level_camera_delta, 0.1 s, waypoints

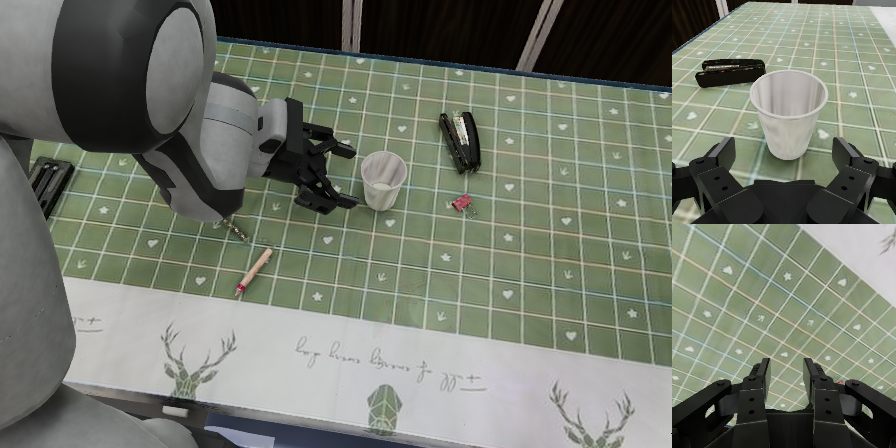R 444 597 318, -16 96 22, -90 -5 -42, 30. L 23 753 480, 85 52 3, 3 1 -100, 85. Camera 812, 0 89 46, 100 0 0

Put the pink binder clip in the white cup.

R465519522508497505499 L476489496498502497501
